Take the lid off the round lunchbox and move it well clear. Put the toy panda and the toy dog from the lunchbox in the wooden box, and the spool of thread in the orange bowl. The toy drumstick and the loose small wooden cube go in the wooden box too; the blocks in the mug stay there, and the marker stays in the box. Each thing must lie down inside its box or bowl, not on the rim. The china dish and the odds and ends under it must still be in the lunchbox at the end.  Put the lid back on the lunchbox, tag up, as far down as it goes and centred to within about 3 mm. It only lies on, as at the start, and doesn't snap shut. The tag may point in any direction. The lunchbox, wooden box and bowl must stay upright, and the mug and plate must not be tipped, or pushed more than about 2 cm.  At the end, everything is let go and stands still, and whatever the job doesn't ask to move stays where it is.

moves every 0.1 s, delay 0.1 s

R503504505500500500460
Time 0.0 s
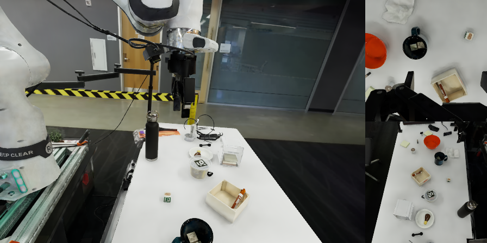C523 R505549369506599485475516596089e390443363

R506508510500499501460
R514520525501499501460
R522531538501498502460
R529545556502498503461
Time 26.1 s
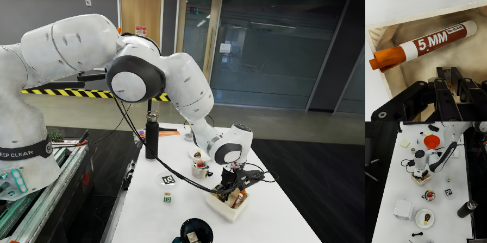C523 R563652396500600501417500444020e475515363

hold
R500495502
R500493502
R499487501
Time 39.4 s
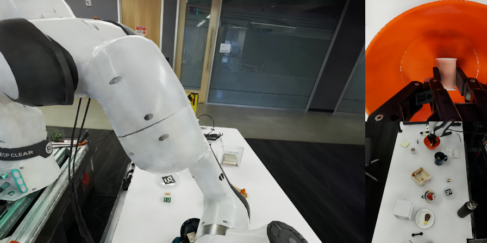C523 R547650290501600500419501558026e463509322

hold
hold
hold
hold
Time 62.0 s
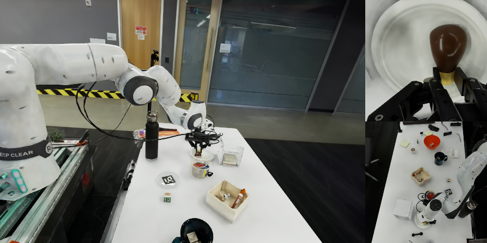C523 R543653493517598514404513526024e459536412

R499503496500500500477
R499503496500500500478
R499503496500500500478
R499503496
R499503496
R499503496
R499503496
R499503496
R499503496
R498503496
R498503496
R498503496
R498503496
R498503496
R498503496
R498501496
R498498495
R497492495
R496486494499500501490
R496474494
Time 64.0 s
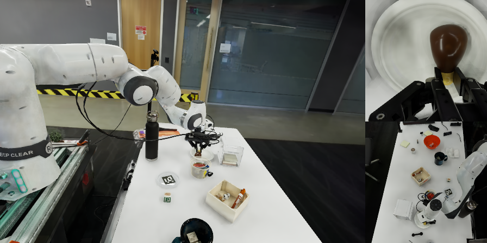C523 R544653493517597514404513526022e459535412

R496463494
R496447492499503501490
R496436489499505501490
R497429475499513502490
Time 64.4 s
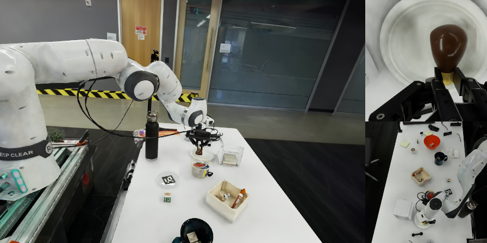C523 R545647494518597515404514526022e460529411

R498427461498520503490
R501435436497529505490
R502444416497536506490
R501460400497543508490
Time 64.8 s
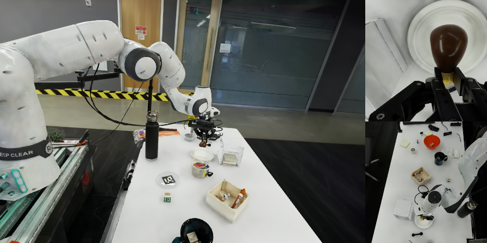C523 R550630486520597512411513545022e461513408

R499472393498547509490
R498480392499551509490
R497484395501553508490
R497486398502553507490
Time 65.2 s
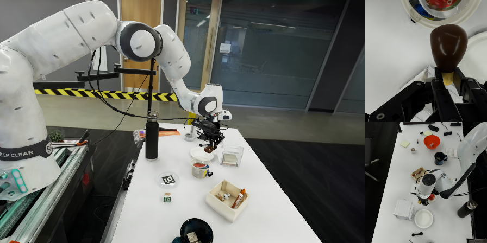C523 R557625457517598503441508580022e463500400

R498486401504553507490
R499486403505551506490
R500486405506549505490
R502490407506544505490
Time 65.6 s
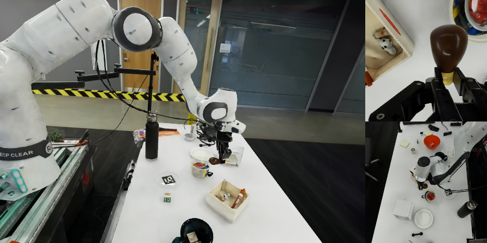C523 R563625427512599499489503599022e465495392

R503494409505540504490
R503504421504532504490
R502513434504526504490
R498527460503517504490
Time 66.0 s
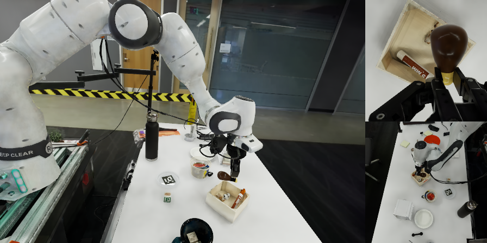C523 R568626398509600499527498596022e468494382

R496538480501510505490
R496544496501506504490
R496546505501504504490
R495539506501504504490
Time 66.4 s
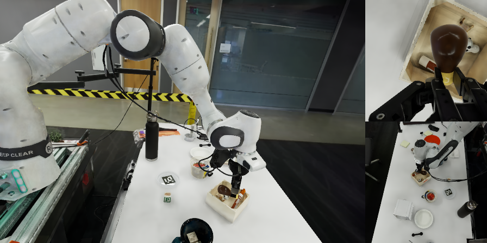C523 R567637389505600499535499594022e471501378

R494531506501503503490
R494520505501503503490
R494513505501503502490
R496506505501503502490
